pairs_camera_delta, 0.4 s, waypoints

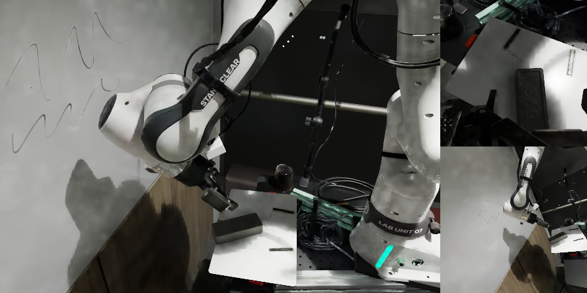R 24 114 732, 65 51 56, 25 55 -79, 88. Camera 683, 0 -84 -55

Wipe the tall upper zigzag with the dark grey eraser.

position x=+9 y=+90 z=+60 rotation rx=-1.8 ry=+1.3 rz=-4.9
